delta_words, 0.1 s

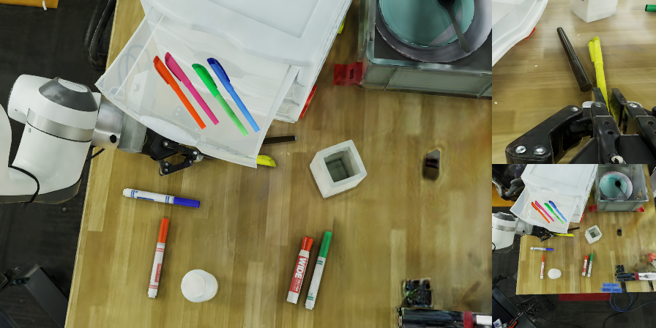R -68 941 254, 89 44 -15, -16 0 -99, 9. Camera 955, 0 97 24, 100 0 0

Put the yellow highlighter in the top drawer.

R left 16 up 14 near 1 tipright 2 close 9
